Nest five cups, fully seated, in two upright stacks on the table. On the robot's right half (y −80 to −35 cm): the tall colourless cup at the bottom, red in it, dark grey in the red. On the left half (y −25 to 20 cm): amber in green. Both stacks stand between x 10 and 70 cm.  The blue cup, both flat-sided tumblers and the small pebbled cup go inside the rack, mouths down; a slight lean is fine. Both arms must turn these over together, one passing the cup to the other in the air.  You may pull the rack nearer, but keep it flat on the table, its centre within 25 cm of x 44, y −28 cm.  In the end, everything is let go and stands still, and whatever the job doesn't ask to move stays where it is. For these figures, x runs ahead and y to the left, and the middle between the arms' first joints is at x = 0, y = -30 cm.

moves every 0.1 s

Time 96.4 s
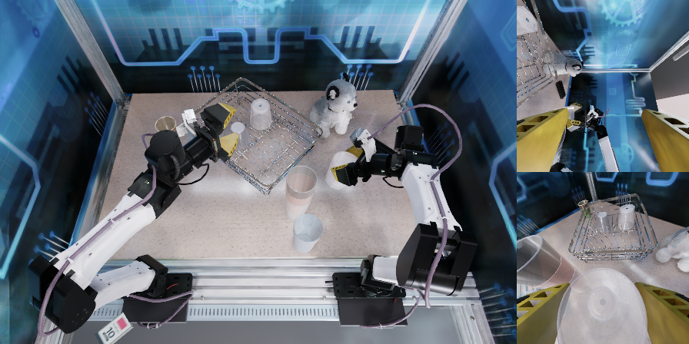C559 R554689373425552542558521578081 L486645371570500571500400500092

R487451538498506524490
R487449541498506525490
R485448540497506526490
R485445539497506526490
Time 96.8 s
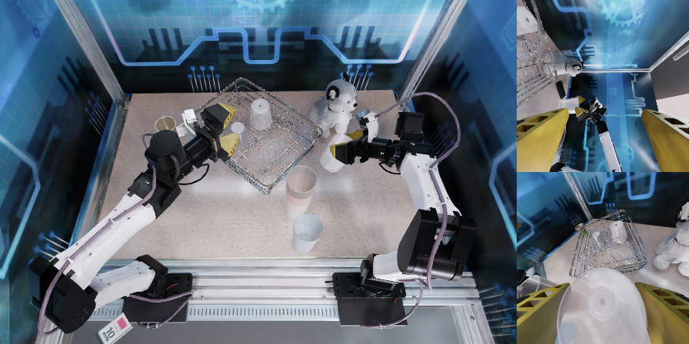C559 R553681385422541548562539568081 L486645371570500571500400500092

R483444538497508525490
R482443537496510525490
R475441530496510526490
R471439526496510526490
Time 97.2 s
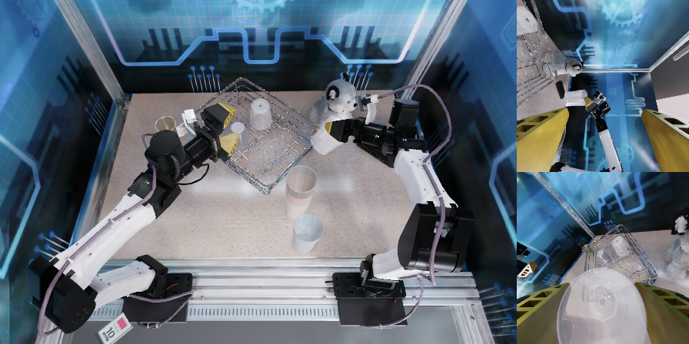C559 R548672394420528553558560555081 L486645371570500571500400500092

R467439518496510526490
R466440510496511527490
R466442502496511527490
R466443494496512527490
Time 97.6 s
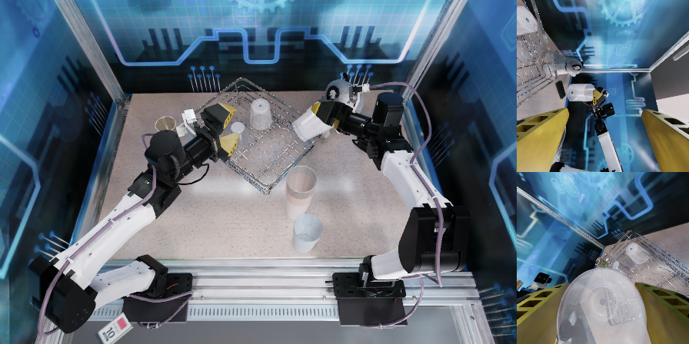C559 R536663397421517558547579540081 L486645371570500571500400500092

R467442489497513528490
R469440486498513528490
R471441486498514528490
R474442488497515528490
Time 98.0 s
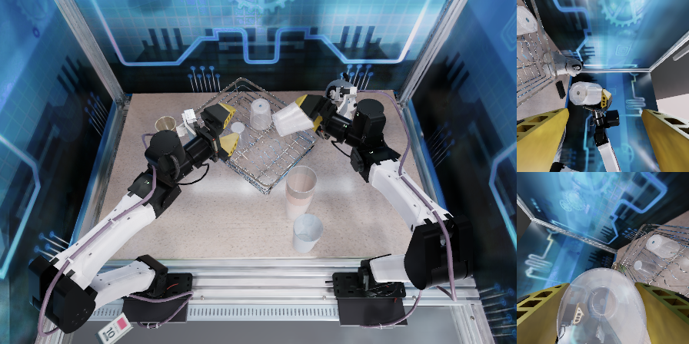C559 R523655393424508564531592525081 L486645371570500571500400500092

R475443488497515529490
R477444488496515529490
R481444488497515529490
R485443489498515528490
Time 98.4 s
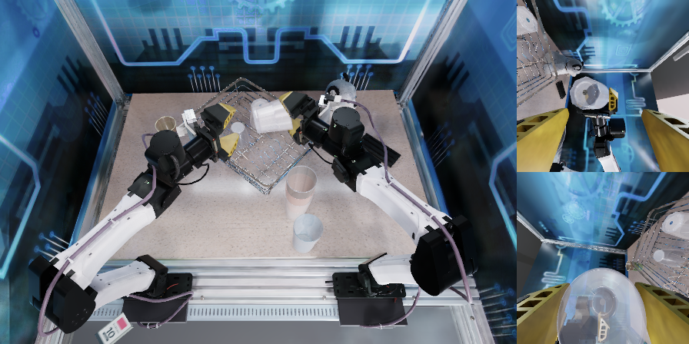C559 R511651389430504571514599508081 L486646371570500571500400500092

R492441491502514525490
R500448495504512519490
R506454498505509514490
R508461498506506510490
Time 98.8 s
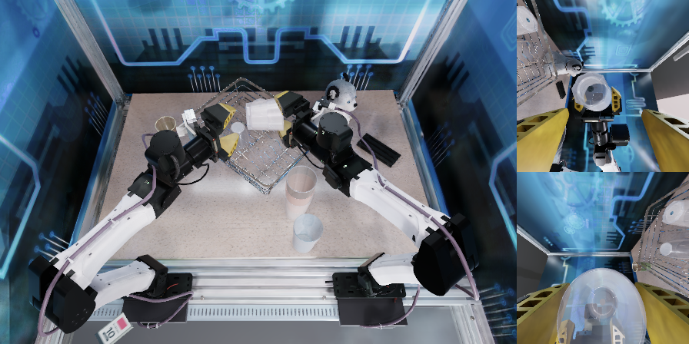C559 R509650389437503577504600499081 L486646371570500571500400500092

R505465496506504508490
R502468495506502506490
R501470494505501505490
R500473493505501504490
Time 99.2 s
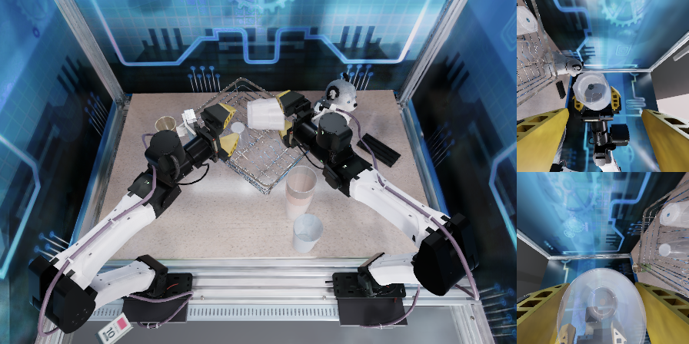C559 R510651390439504579503600497081 L486646371570500571500400500092

R499475493504501504490
R499474494505500504490
R500472494506500504490
R500470495507500504490
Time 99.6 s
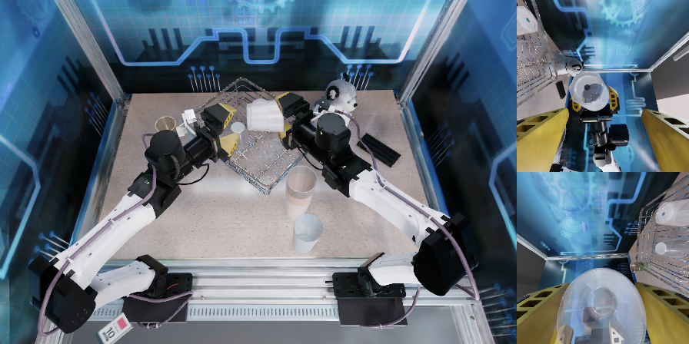C559 R509652389439507579504600495081 L486646371570500571500400500092

R500470495507500505490
R500469495507500505490
R500469495507500505490
R500469495507500505490
R501472495506500504490
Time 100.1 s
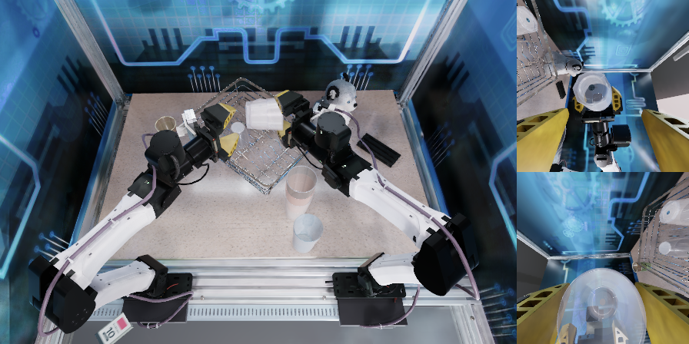C559 R509649389438504579503600497081 L486646371570500571500400500092

R502479496505501503490
R502486497504501502490
R501494499
hold
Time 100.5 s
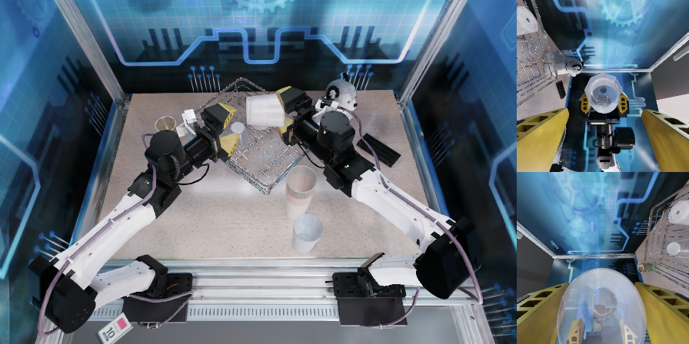C559 R509645388439501579501600500081 L486646371570500571500400500092

hold
hold
hold
hold
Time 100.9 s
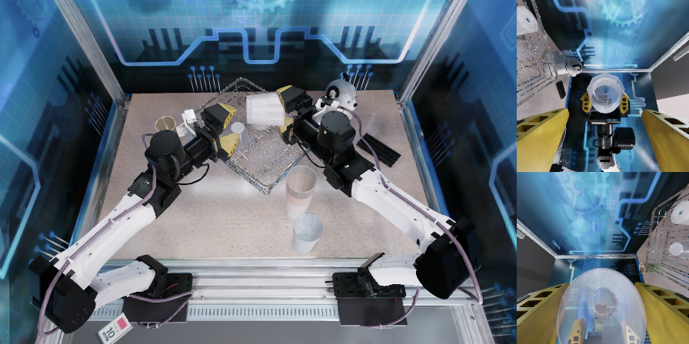C559 R509644388439499579500600501081 L486646371570500571500400500092

R500502501
R500503501
R500504501
R500504501
R499504500 L509501510
R499503500 L518501520
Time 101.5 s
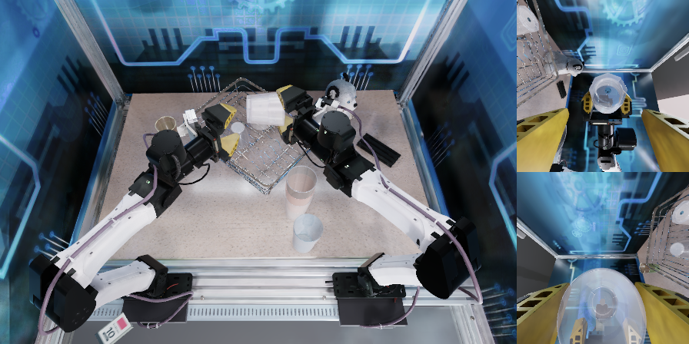C559 R509644388439499579500600501081 L487648372571502571501400502092

R500503501 L525499526
R500503501 L525489525503499498500
R499503500 L519481519506499496500
R491504495499495500490 L518482515505500496500
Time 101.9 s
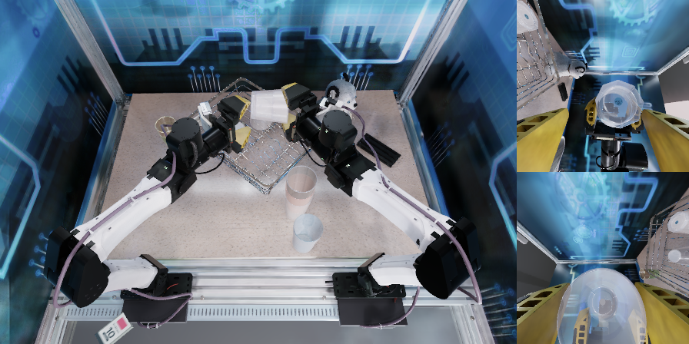C559 R512644390444499583500600501081 L494649380570504571502400504092

R489504493499493499490 L515486510504500497500
R491503494499495500490 L511490509503500498500
R495503497499497500490 L505493506
R500502500 L502493505
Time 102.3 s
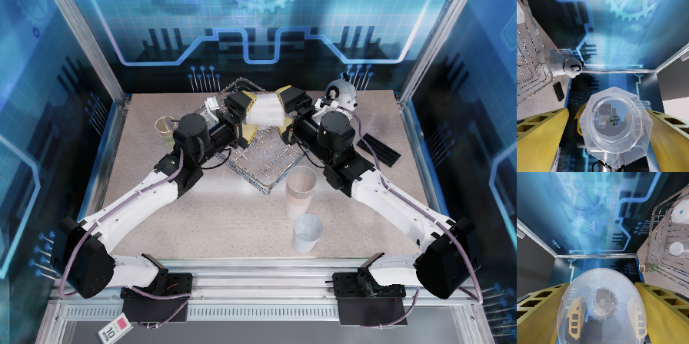C559 R509644387438499579500600501081 L498648382571502570501400502092

R502502502 L500494503
R503502503 L500493503
R504502503 L500494503
R504502503 L500494503
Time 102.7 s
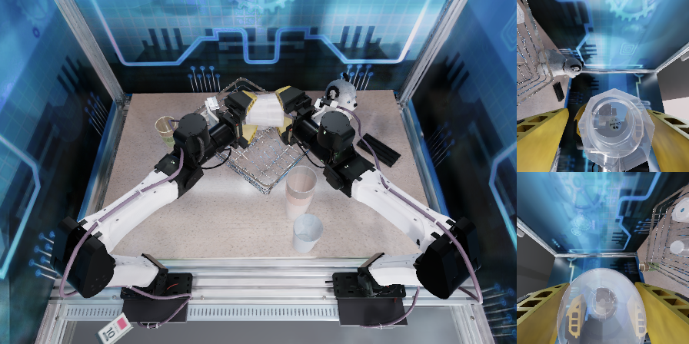C559 R508644387438499578500600501081 L498648382571502570501400502092

R503502503 L500494503502499499461
R503502503 L500494502502499499461
R503500503 L500500501500499500479
R502500502 L500502501499499500483
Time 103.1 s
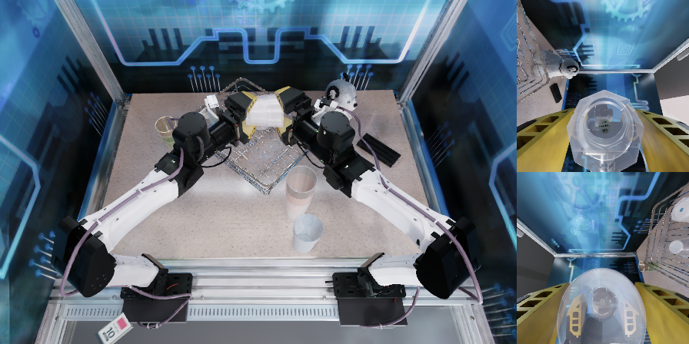C559 R508644387438500578500600501081 L498646383571500571500400500072

R501500502 L500502501499499500483
R501500502 L500502501499499500483
R502500502500501500514 L500502501
R501500502500501500513 L500502501
R501500501500501500510 L499502501
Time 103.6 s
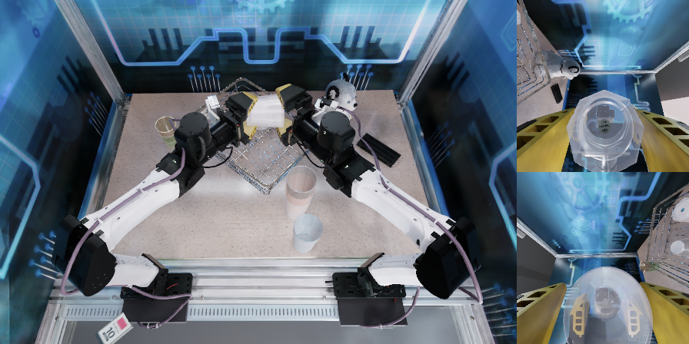C559 R509644387438499579499600501093 L498646383570501571500400501072

R501502501 L499498499
R500502501 L498498499
R500502501 L498498499
R508508491499500498500 L489509495497504502490
R515513480497500497500 L480520490494507504490
R522518469497500494500 L470524494495508509490
R526516462497499492500 L464523498497508513490
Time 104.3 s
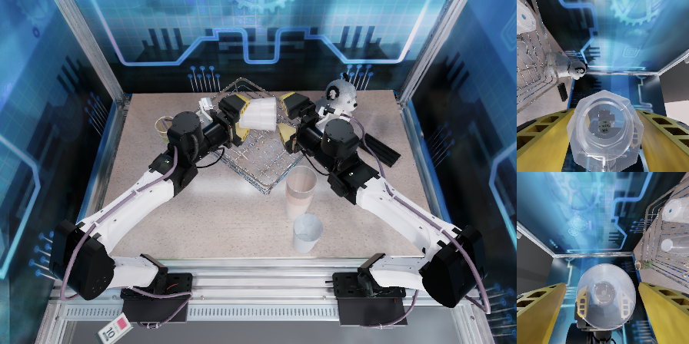C559 R512647382438501578500600499093 L491651384570507571504400506072

R524513458501498486500 L469521507501509519490
R519522458502496478500 L477517509504512522490
R516535461501497470500 L484513512507514524490
R516542463500499466500 L487512516509514525490
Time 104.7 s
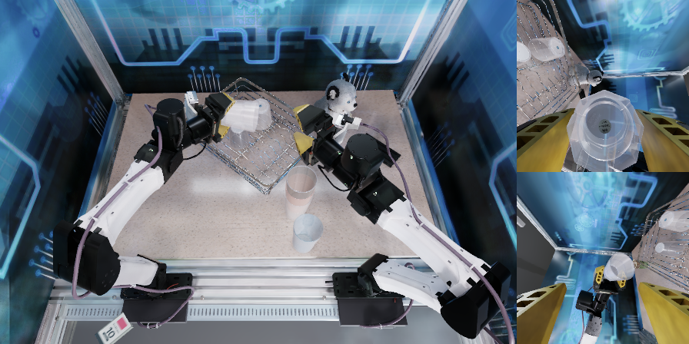C559 R519643370438501578512599508093 L481657391569522569525403506072

R516545462501499464500 L488518517508514526490
R517546462501499464500 L488521517508514526490
R518547463502498463500 L488520517508514527490
R517546463502499462500 L487519518508514527490
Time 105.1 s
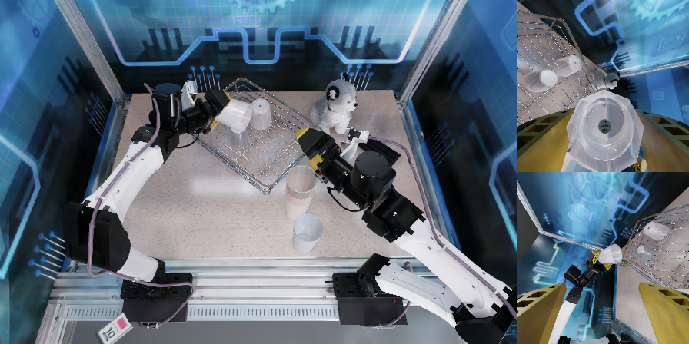C559 R523647358438510578536592516093 L475664400566537565550413499072

R518545464503499462500 L487518519508514527490
R518543464503499462500 L485519520508513527490
R520545467504500462500 L484521521507513528490
R520547468505500462500 L483522522507512529490
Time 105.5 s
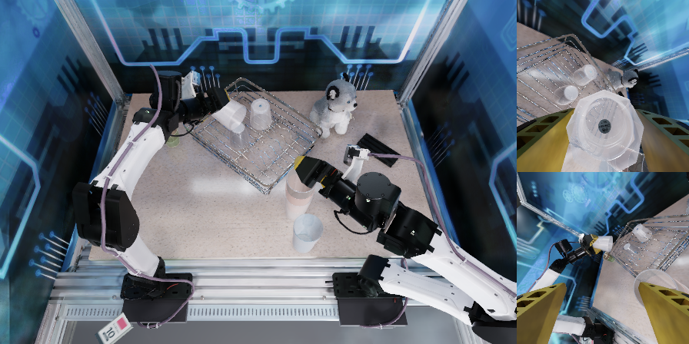C559 R525653346438520576557578525093 L471670409561550562570430488072

R519549471506499463500 L481522523507511529490
R519553474507499463500 L479522523507510529490
R517558479507498463500 L478522524507509529490
R516558482508498464500 L478521526507509529490
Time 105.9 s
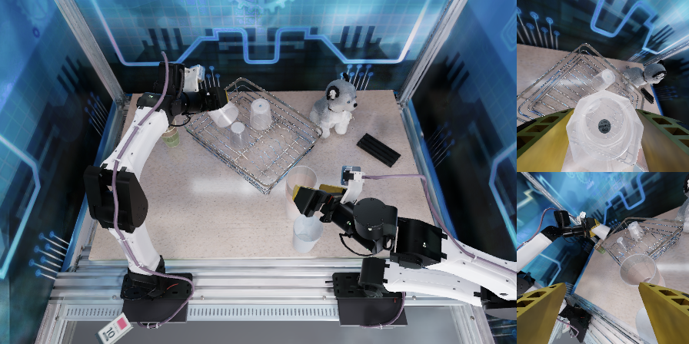C559 R526662336439528574571560536093 L465676418550561561585453478072

R514560489508498464500 L478521527507509529490
R514560493509498465500 L478520528507509529490
R514558498510499465500 L480519528508509529490
R512558500510498465500 L482518528509510528490
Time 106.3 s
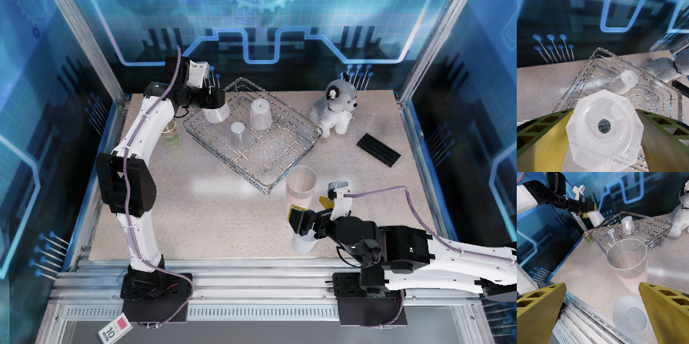C559 R526675333444537574582538543093 L460682427536569563593480468072

R510554501510497467500 L487515524509509523490
R509550501509497470500 L492511520509508518490
R508542500508497474500 L496506517508507513490
R507533500507497480500 L500504513506505507490
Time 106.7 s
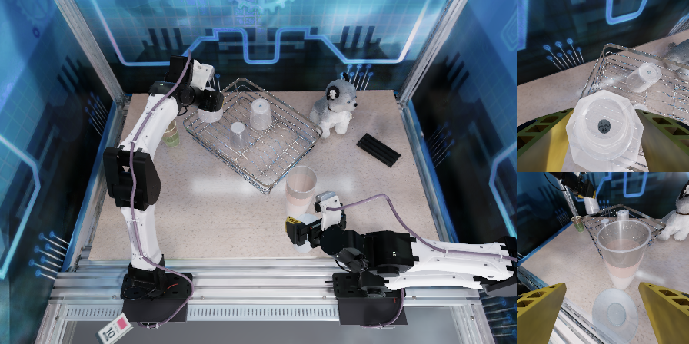C559 R527688332451544575587516547093 L457687432528572564593498462072

R506527501506498484500 L502504510505504503490
R507524501504499486500 L503505506503502500490
R506522500504499488500 L503507504
R506520500503499489500 L503511502
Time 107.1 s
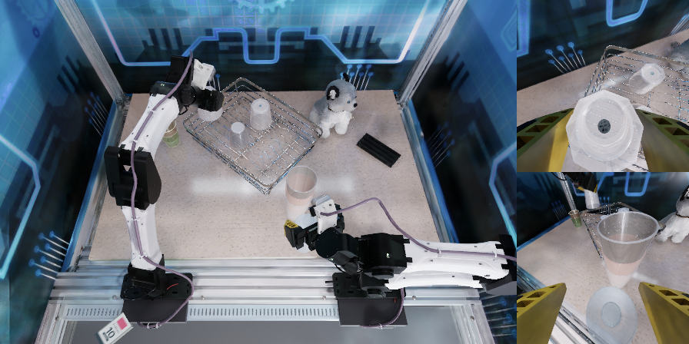C559 R527692333453545576587509549093 L457688433527571565592500461072

R507521500502499490500 L503511501
R508520500501500490500 L503506501
R509521500500500491500 L503501502
R509519500500500491500 L503501502
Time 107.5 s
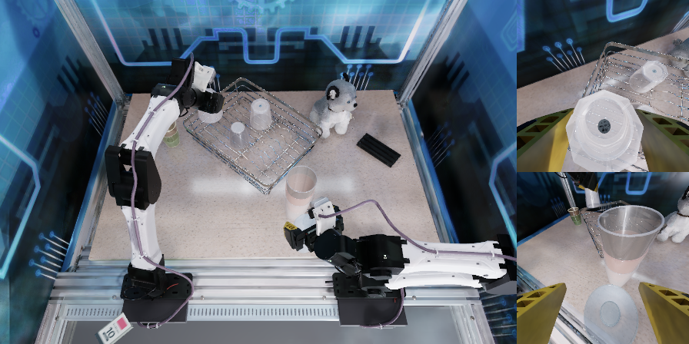C559 R527694333453546576587507549093 L457689433527571565592500461072

R509517500500500492500 L503502501
R508515499500499492500 L503502501
R508515499500499492500 L503501501
R508514499500499492500 L502499501
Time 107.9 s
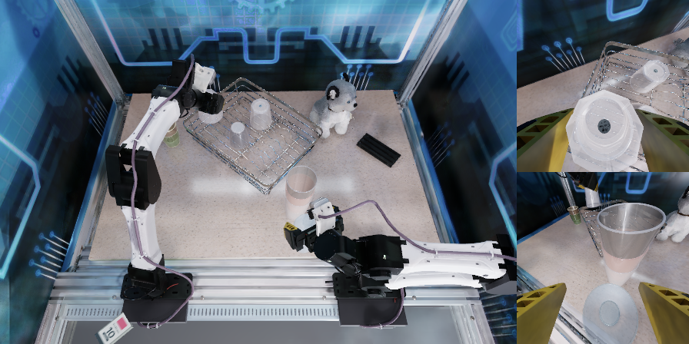C559 R527695332454546576587506549093 L457690433527571565592500461072

R508514499500499492500 L502497501
R507512499500499493500 L502499500
R506509499500500494500 L502499499
R505507499499500495500 L502500498
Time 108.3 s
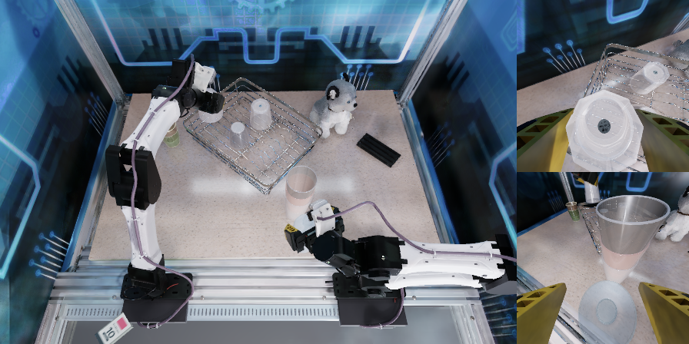C559 R528697332455548576587503550093 L457690434527570566592501461072

R504505499499500497500 L502499498
R503503500 L501499499
R501501500 L502498499
L502498499
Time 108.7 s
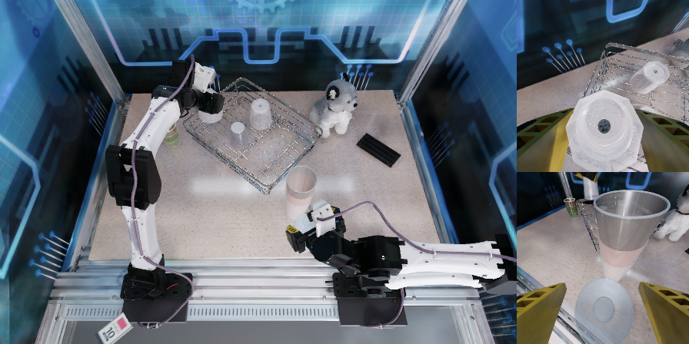C559 R529698332456549575587501550093 L457690434527570566592501461072

L501498499
L501498499
L501498499
hold
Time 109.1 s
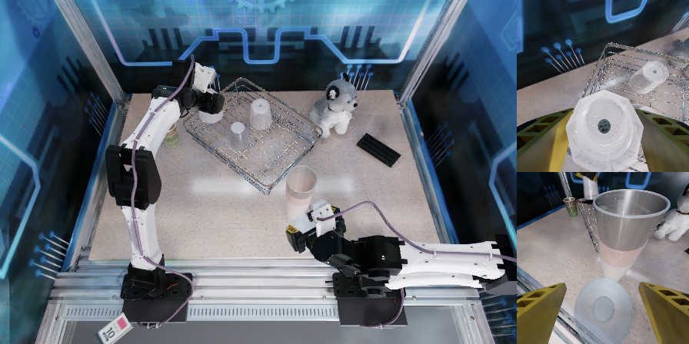C559 R529699332457549575587501550093 L457690434528570566592500461072

hold
hold
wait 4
R496503500500499502500
R493506501500497503500
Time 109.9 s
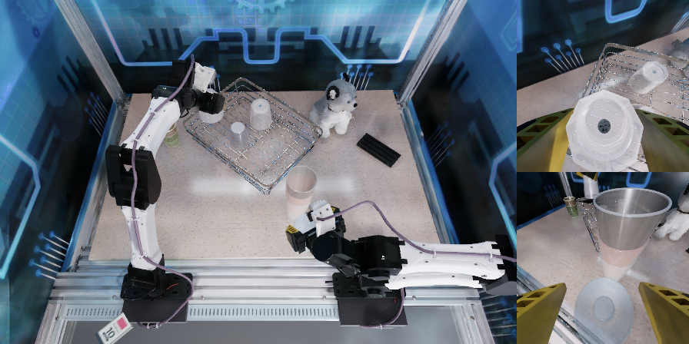C559 R529699332456550575587501550093 L457690433528570566592500461072

R494513500500497503500
R494516500500498502500
R494514499500498503500
R494507500500499504500
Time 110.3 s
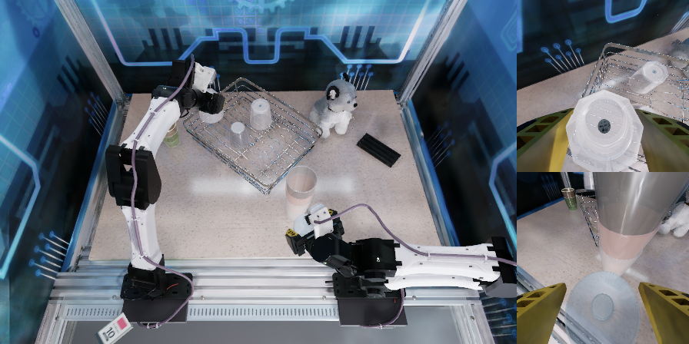C559 R529706332457552574586499551093 L457690433528570565592500461072

R494505500501499504500
R494504500501499503500
R495506500
R496505500
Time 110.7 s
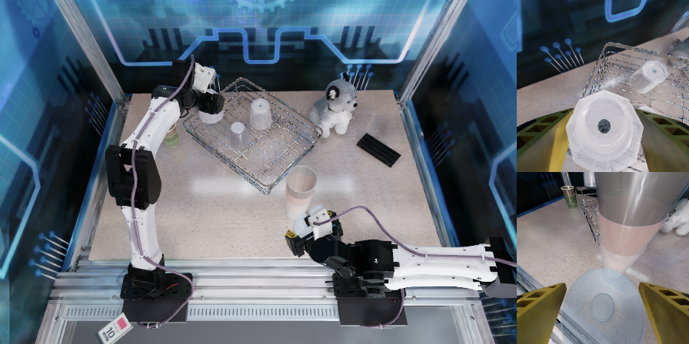C559 R529708332456552574586499551093 L457690433528570565592500461072

R498504502501501503500
R499503503502502503500
R499501503502502503500
R498499503502502503500
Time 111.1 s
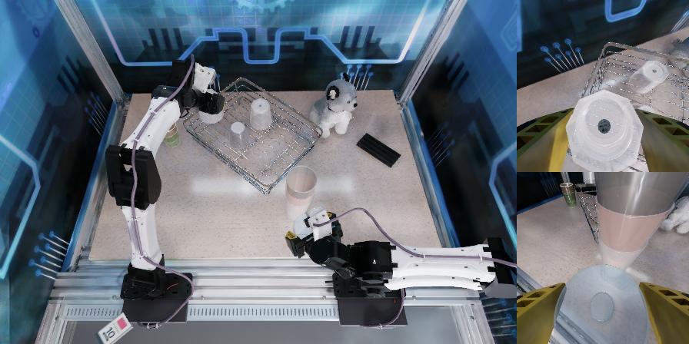C559 R529710332457552574586499551093 L457690433528570565592500461072

R498497503502502503500
R498496503502502503500
R498496503502502504500
R499496503502502503500
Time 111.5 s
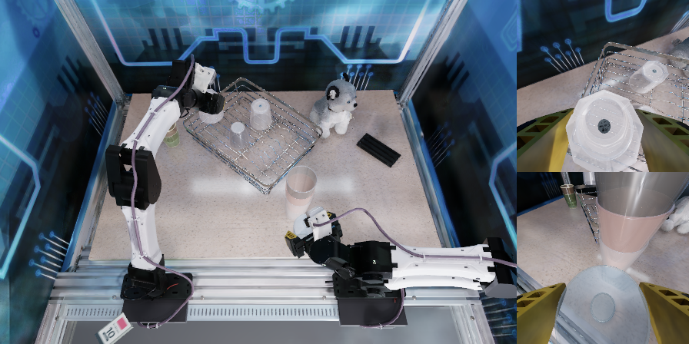C559 R529710332456551574586500551093 L457690433528570565592500461072

R499497502502502503500
R500498502
R500498501
R500499501
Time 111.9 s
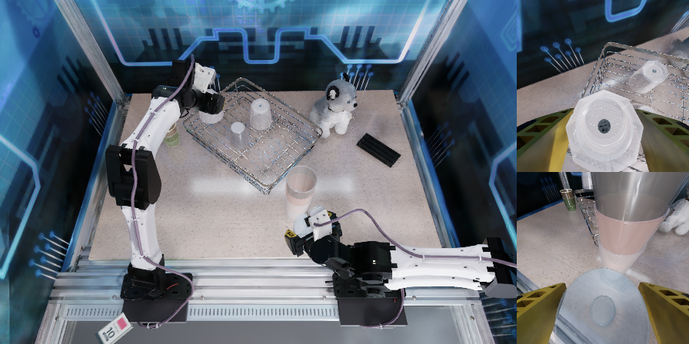C559 R529709333456549575587501550093 L457690433528570565592500461072

hold
hold
hold
hold
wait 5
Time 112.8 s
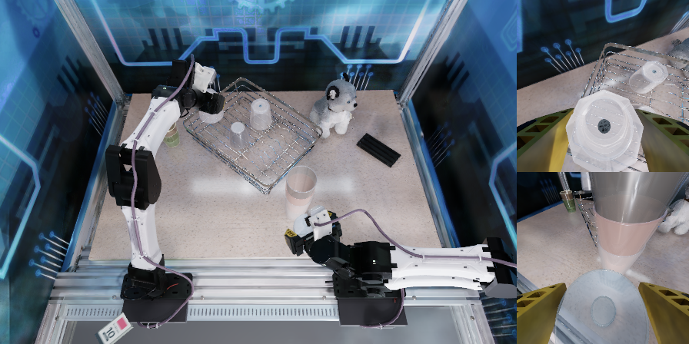C559 R529709333456548576587501549093 L457690433528570565592500461072

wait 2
L501505504502500500490
L502510509505500499490
L502526509504500499490
L501542507
L501541504500500500490
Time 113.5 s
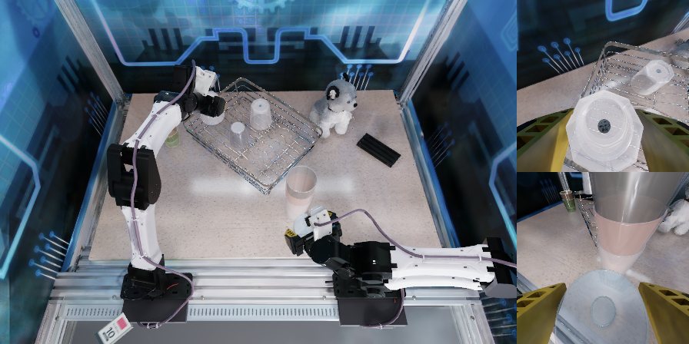C559 R529709333456548576587501549093 L457696434528569567592501460072

R501500499500500499477 L501543503499500500490
R501500499500500499477 L501545503499500500490
R501500500500500499487 L500545502
R501500500500500499490 L500550499496500501490
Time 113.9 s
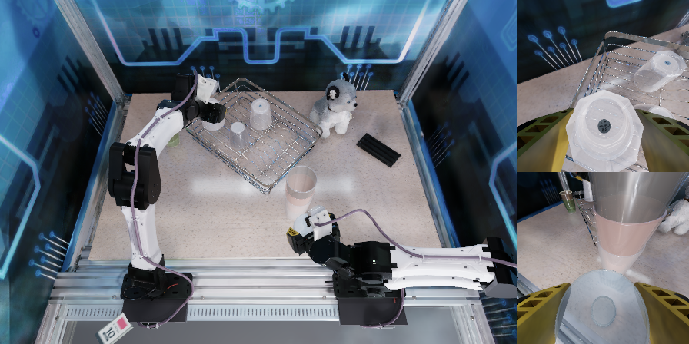C559 R529709333456548576587501549080 L457702434528568567592501460072

R501500500500500499490 L500549500496500501490
R502492499500500499490 L500547499496500501490
R504483498501501499490 L500545498495500501490
R506477497 L500541498495500501490
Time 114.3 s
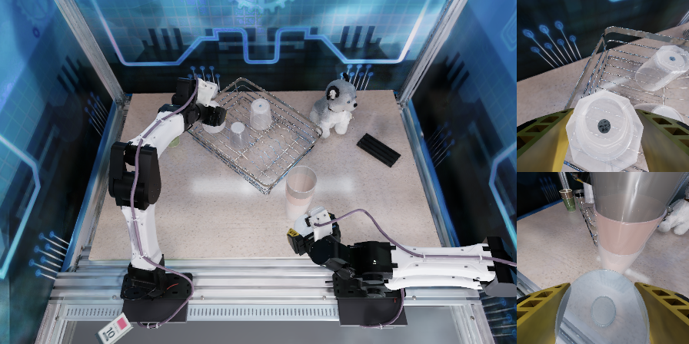C559 R529708333457550575587500550080 L457704434529568568592501460072

R506473499502502500490 L500539499496500501490
R506467500502503504490 L500538498495500501514
R505464499501504507490 L500538498495500501513
R504460498500504511490 L500536498495500501510
